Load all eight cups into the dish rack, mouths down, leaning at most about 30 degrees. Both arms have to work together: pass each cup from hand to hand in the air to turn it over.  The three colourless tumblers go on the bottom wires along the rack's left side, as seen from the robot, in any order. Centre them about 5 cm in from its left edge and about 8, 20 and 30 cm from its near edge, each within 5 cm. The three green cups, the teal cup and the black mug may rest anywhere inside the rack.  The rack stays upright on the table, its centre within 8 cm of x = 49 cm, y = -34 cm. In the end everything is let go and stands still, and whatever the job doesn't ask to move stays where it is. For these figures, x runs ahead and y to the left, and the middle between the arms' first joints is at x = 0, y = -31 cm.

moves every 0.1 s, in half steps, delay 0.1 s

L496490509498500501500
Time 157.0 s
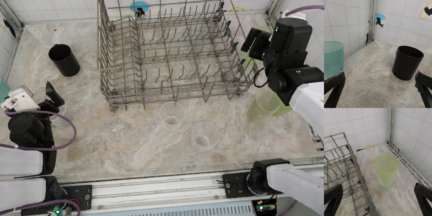C564 R580617363526541587594508468096 L399643333459508591590486542096

L489480519496502502500
L488472524489504501500
L490468528485506501500
L502486521473510500500
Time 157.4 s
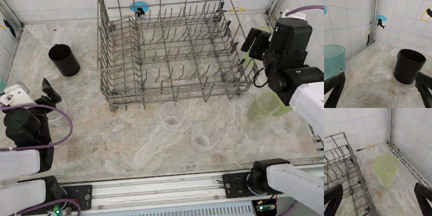C564 R580617363526541587594508468096 L397638336458508590589486543096

L510512515462514500500
L514528506452516498500
L517530498449516497500
L523528488448518495500
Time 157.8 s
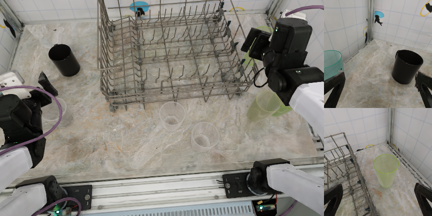C564 R580617363526541587594508468096 L397636338462519590591490540096

L527528479448518495500
L531530468445518494500
L532528461444520493500
L536526452444520493500
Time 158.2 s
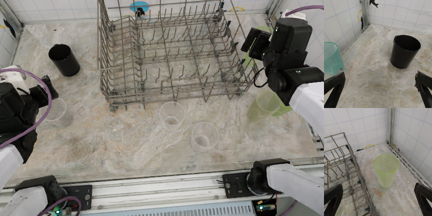C564 R580617363526541587594508468096 L400638335469540586593495536096

L540524446444520493500
L540522439444520493500
L540518434446520492500
L546516432448522491500
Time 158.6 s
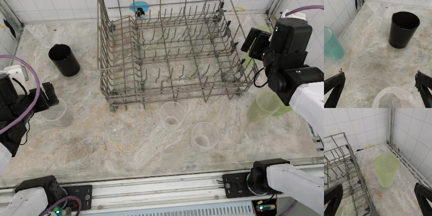C564 R580617363526541587594508468096 L404640328477564574595499531096

L547514429448522491500
L545510430451522492500
L540508434455520492500
L532512445462516492500
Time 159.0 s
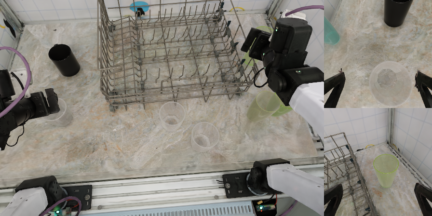C564 R580617363526541587594508468096 L409640320485578560597501523096

L529510451470514493500
L525506458475514495500
L525500465478514496500
L523496470480514497500
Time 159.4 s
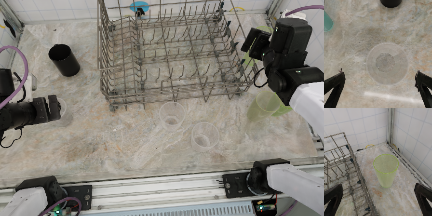C564 R580617363526541587594508468096 L412642314489586550598501520096

L518496477485512497500
L518496477487510496500
L518496477487510496500
L519494477487510496500
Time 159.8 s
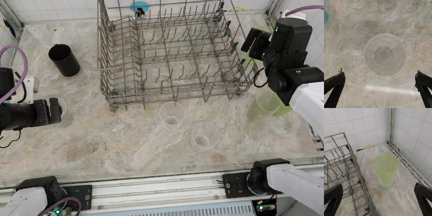C564 R580617363526541587594508468096 L413642312491589545598501518096

L518492482489510497500
L515492486491510496500
L511494490494508496500
L510494493495508498500
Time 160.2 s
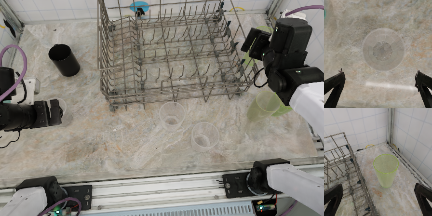C564 R580617363526541587594508468096 L414642310492590542599501516096

L510494493495506498500
L508492494496506497500
L508494494497506499500
L506496495
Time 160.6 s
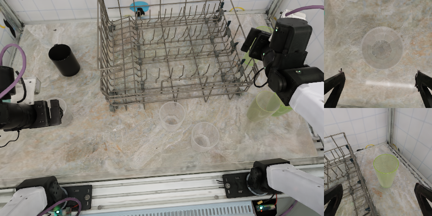C564 R580617363526541587594508468096 L415641310493591541599500515096

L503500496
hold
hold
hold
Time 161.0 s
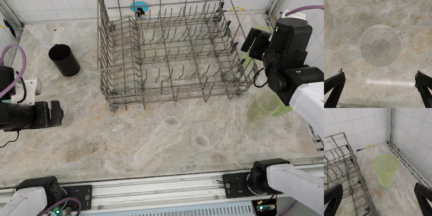C564 R580617363526541587594508468096 L415641309494591540599500513096

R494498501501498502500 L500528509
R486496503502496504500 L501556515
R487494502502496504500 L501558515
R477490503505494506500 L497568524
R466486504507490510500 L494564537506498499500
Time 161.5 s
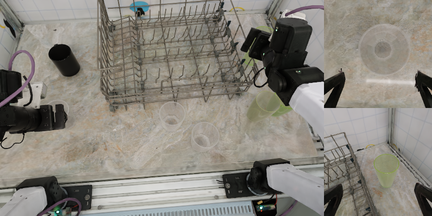C564 R579617363526541587594508468096 L416647309495592538599501512096

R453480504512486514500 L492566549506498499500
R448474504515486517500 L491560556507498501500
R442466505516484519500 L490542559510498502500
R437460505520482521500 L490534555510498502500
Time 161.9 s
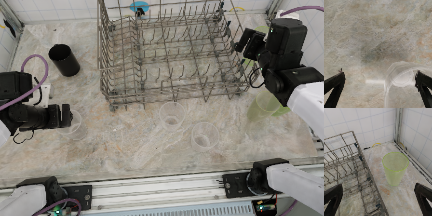C564 R572617364517541589596514475096 L415657316495593537599500512096

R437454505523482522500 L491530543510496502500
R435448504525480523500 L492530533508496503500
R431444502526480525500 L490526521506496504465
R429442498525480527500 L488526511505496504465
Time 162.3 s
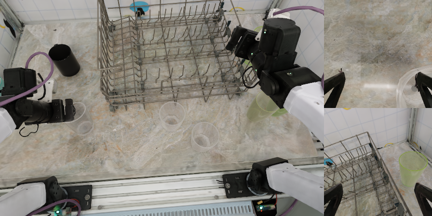C564 R564615364507538592596522483096 L416659321498592540599498511088

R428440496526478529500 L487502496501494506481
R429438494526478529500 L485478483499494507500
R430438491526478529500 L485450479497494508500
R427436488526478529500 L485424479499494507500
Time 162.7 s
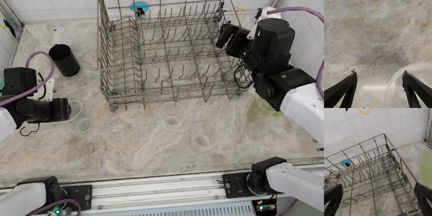C564 R553611364493531595594534496096 L416656320499591541599497511062

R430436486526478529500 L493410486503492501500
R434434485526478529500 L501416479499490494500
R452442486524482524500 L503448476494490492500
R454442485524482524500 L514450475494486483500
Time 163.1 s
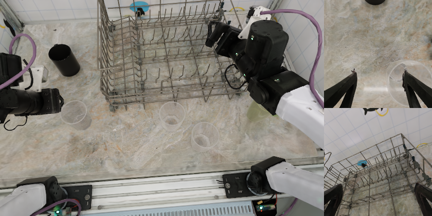C564 R543607363481524595590543508096 L416641321498589545599496511062

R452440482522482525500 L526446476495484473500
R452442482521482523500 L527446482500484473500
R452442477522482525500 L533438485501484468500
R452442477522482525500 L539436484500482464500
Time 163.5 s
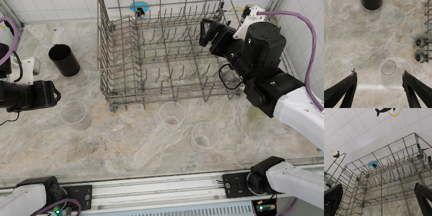C564 R537604362473519594586548515096 L419633320505589545598488514062

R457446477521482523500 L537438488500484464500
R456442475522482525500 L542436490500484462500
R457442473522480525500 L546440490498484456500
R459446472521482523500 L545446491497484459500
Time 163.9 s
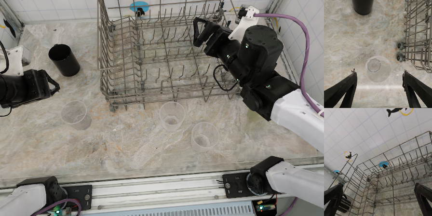C564 R530601359464511593580555525096 L425620320517585549594470519062

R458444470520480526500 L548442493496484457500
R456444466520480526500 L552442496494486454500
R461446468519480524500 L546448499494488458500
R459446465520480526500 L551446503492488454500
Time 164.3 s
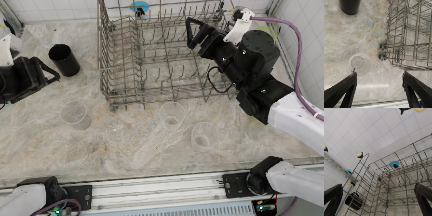C564 R524599356455504589573560534096 L431608320530580553586453522062

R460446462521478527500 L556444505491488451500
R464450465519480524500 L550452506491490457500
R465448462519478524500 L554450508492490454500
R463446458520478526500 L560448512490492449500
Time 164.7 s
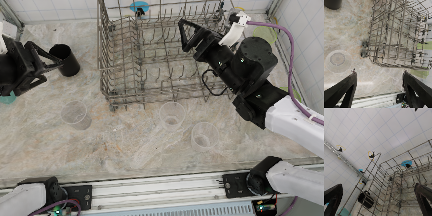C564 R519595353448495585565563542096 L439600321542573553575438525062

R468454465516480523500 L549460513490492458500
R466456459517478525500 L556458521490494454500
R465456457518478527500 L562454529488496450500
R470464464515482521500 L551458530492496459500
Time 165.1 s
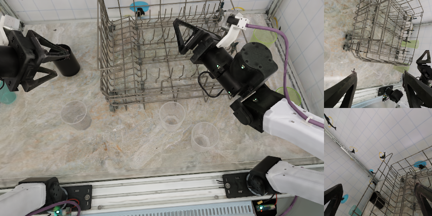C564 R514592348442486580554566551096 L447594322556566550560426531062

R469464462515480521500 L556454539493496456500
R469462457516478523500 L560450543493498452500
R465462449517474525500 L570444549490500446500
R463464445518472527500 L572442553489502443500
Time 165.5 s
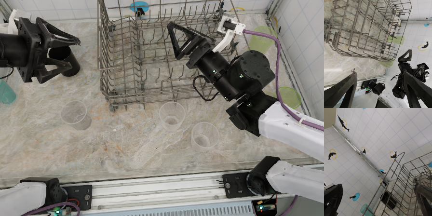C564 R509590343436478574544568559096 L456589326568557546545418536062

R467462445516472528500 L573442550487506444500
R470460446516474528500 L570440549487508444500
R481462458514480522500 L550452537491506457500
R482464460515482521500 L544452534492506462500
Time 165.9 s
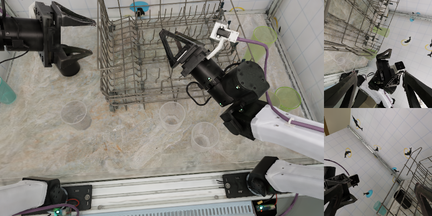C564 R504588338431469566532569565096 L464585331580545540528413542062

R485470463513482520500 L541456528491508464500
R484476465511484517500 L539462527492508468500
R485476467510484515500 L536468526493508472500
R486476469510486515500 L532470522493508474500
